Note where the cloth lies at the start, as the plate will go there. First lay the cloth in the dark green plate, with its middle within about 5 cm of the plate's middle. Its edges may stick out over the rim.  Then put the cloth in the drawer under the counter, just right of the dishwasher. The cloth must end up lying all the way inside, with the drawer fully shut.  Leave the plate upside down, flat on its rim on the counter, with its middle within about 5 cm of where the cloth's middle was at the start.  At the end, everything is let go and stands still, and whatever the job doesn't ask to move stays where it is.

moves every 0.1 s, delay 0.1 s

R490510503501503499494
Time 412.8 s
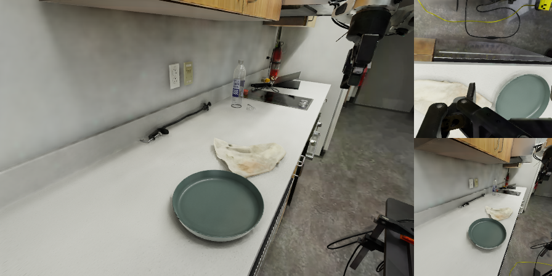C528 R590532379486596475459471414087e669451302

R479521507502506498494
R470531509503510497495
R473528507502508497500
R471530506502509497494
R469530508502510498494
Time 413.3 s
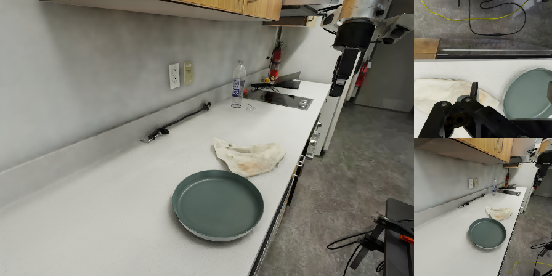C528 R582541382488597479451476416079e663450305

R466531510502512498495
R472525507502510499500
R471526507502510499495
R469527508502511499494
R465530509502512498495
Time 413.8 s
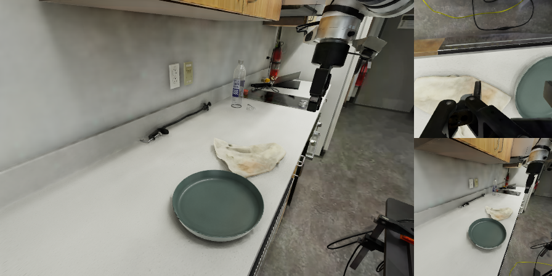C528 R572551385489598483441480422070e655451310

R471524507501510498500
R469525509502510498495
R466526512502511498495
R462529513503512498495
R469523511502509499500
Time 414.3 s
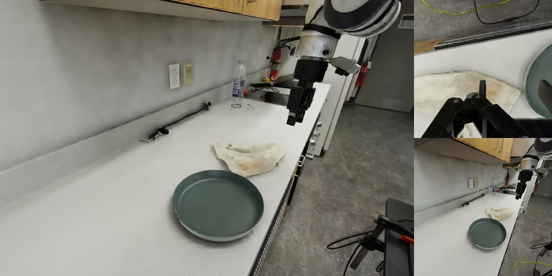C528 R563561387491599487433484428065e647452315

R468525511502509498494
R467526513502510498494
R463529514503512498495
R469524512502510498500
R468526512502510497494
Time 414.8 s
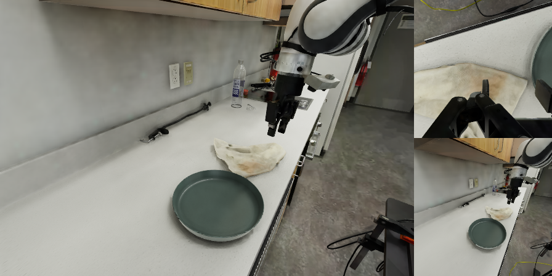C528 R553571390492599491425488435059e636456320

R467527513503510497494
R463530515503511497495
R470524513503509497500
R470527514503509497495
R468528516504509497494
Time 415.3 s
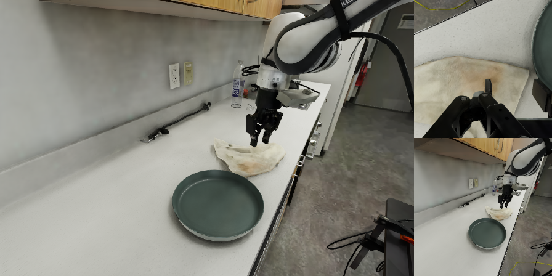C528 R542582392494600493417492445050e624463326

R467529516504510496495
R471525514504508497500
R473523514504508497494
R476520513504507497494
R479517513503507497500
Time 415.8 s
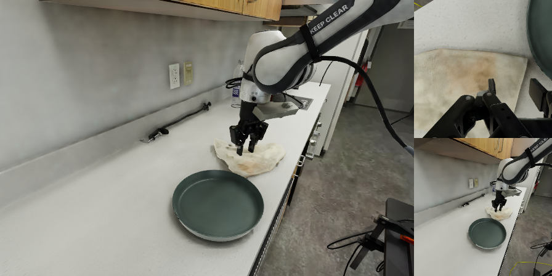C528 R532591395497600496412496453041e616469329

R482514512503506498500
R485512512503505498500
R488510511503504498500
R490508510503504498500
R491507509503504498500
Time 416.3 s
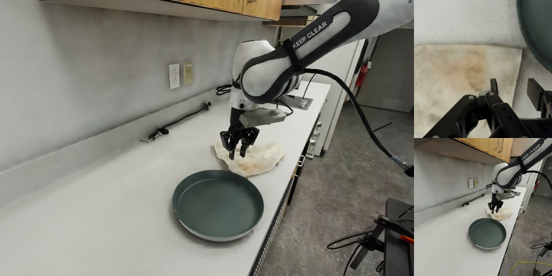C528 R528595397498600498410498457041e611474331

R492506508502503498500
R492506508502503498500
R494505508502503498500
R496503507502502498500
R498501506
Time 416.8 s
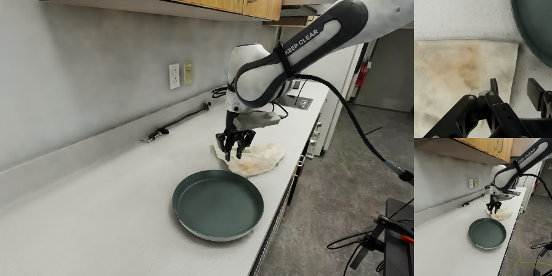C528 R525598398499600499409498459041e609476332

R500500505
R500499504
R501499504
R501500503
hold
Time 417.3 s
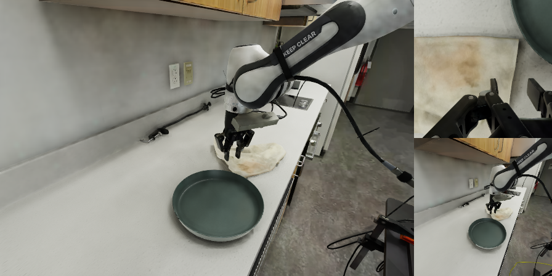C528 R525597399499600500409499459041e608477332

hold
hold
hold
hold
hold
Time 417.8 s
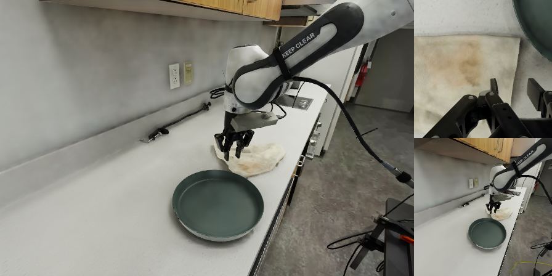C528 R525598399500600500409500460041e607477332

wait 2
R499501501
R497502504500501500500
R497503505
R496505507500502500500
R495506507
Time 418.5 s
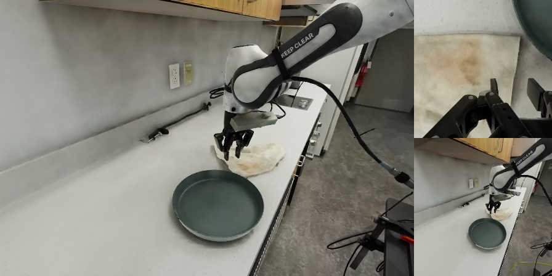C528 R525598400501600500408501460041e607478332

R495506507500502501500
R495506507499502501500
R494506508499503501500
R495505507
R494505507499503501500
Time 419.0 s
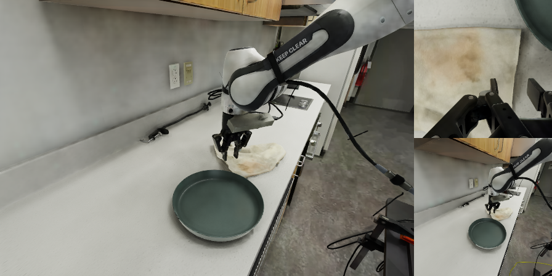C528 R524600402501600501407501462041e605480333

R494506507499503501500
R494506506
R495507506
R495508505
R496507504498502502500
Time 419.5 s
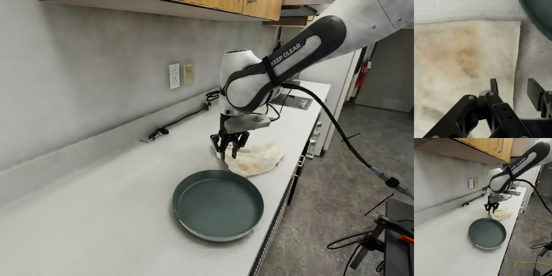C528 R523602404502600502407502464041e604483334

R496508503498502502500
R496508503498502502500
R495507502498502502500
R495508501498501502500
R496509500498501502500
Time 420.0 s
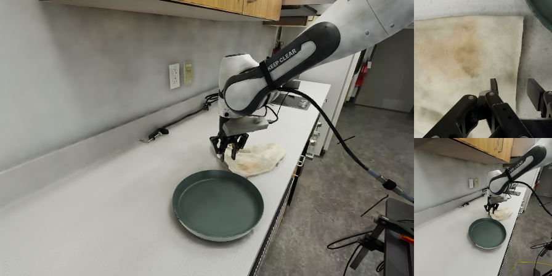C528 R522604405502600502407503465041e603484335

R496509499498501503500
R496510499498501503500
R495510500498501503500
R494510500498501503500
R494510500499501504500
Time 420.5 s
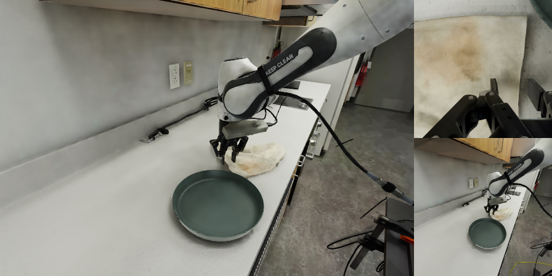C528 R523607405504600501407504464041e602486336

R494511500499501504500
R494511500499501504500
R494513500499501504500
R494516500499501504500
R494516500499501504500
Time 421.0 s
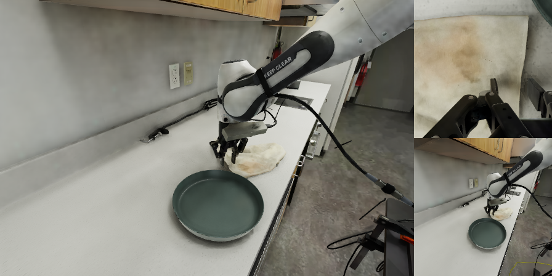C528 R523608405504600501407504464041e601487336

R494518500499501504500
R500500500500500500500
R500500500
hold
hold
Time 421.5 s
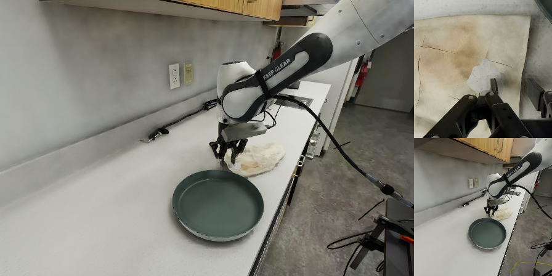C528 R523608406504600501407504464041e601487336

R501501499500500500460
R501501499500500500460
R501502498500500500461
R501502498499500500471
R503504498499500500480
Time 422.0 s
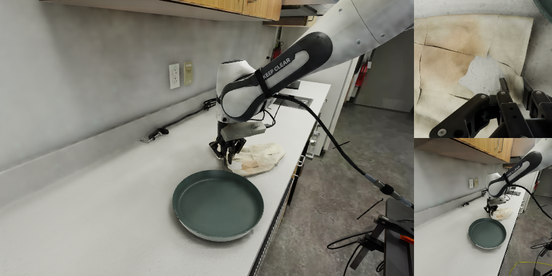C528 R522607406503600502407504464010e601487336

R506505498499501500489
R506505498499501500490
R505505498499501500490
R505505498499500500490
R504504498
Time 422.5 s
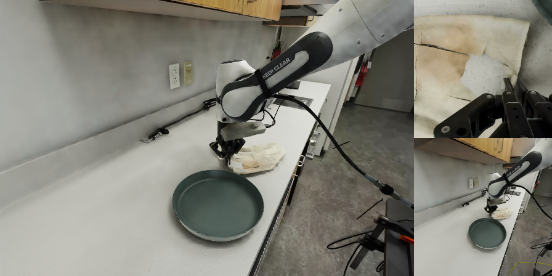C528 R522608406504600502407504464010e601487336

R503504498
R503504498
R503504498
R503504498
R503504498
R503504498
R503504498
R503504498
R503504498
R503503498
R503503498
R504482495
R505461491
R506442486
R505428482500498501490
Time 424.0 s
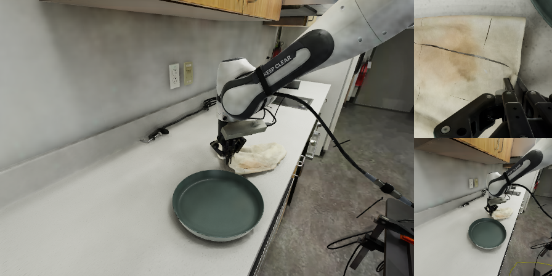C528 R523601405504600501407504464010e603483334

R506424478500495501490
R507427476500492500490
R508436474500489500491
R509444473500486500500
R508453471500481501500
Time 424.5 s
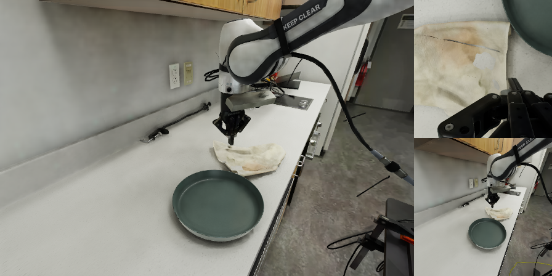C528 R523580398505600501409505458000e609474329

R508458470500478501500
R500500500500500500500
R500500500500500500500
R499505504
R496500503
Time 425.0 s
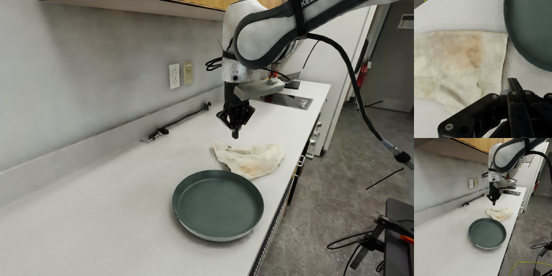C528 R526576394507600500413506451000e613470326

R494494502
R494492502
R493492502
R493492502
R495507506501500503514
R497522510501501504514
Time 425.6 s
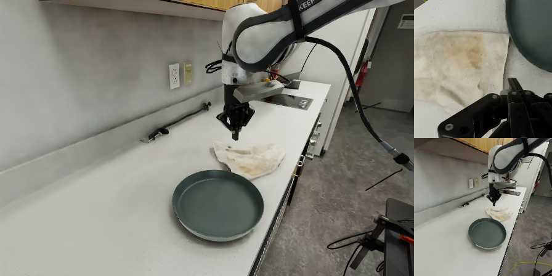C528 R525576395506600501413506451003e612471327

R499523509500501504511
R500532509500502504516
R500534507499503505514
R499533506499503505514
R499525503499502505508
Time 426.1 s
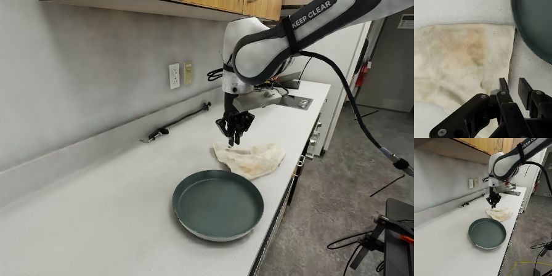C528 R526585399504600502411504454028e610473329

R498521502499501504514
R498517501499501504514
R497516501499501505511
R498516501499501505500
R498515501499500504500
